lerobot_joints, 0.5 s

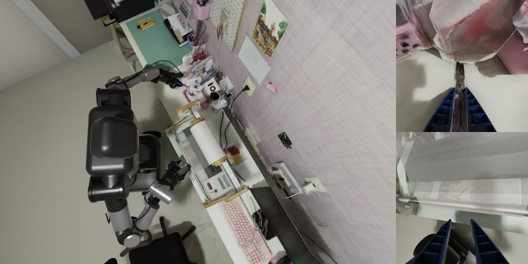R joints -6 -55 14 -145 124 -70 116, 285 -96 203, 34 55 -76, 54 -78 -33, 33. L joints 16 34 26 -80 -105 -45 -37, 288 536 13, 67 0 -74, 0 -100 0, 16. Camera 379 -209 1426, 1 24 -97, 100 -6 0
{"right_j1.pos": -6.3, "right_j2.pos": -54.5, "right_j3.pos": 13.8, "right_j4.pos": -144.9, "right_j5.pos": 123.7, "right_j6.pos": -70.2, "right_j7.pos": 116.1, "right_grip.pos": 32, "left_j1.pos": 15.7, "left_j2.pos": 33.6, "left_j3.pos": 26.4, "left_j4.pos": -79.8, "left_j5.pos": -104.7, "left_j6.pos": -45.3, "left_j7.pos": -37.3, "left_grip.pos": 16}

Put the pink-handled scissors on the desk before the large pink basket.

{"right_j1.pos": -6.3, "right_j2.pos": -54.5, "right_j3.pos": 13.8, "right_j4.pos": -144.9, "right_j5.pos": 123.7, "right_j6.pos": -70.2, "right_j7.pos": 116.1, "right_grip.pos": 32, "left_j1.pos": 17.8, "left_j2.pos": 33.1, "left_j3.pos": 26.9, "left_j4.pos": -81.9, "left_j5.pos": -105.0, "left_j6.pos": -45.5, "left_j7.pos": -38.2, "left_grip.pos": 0}
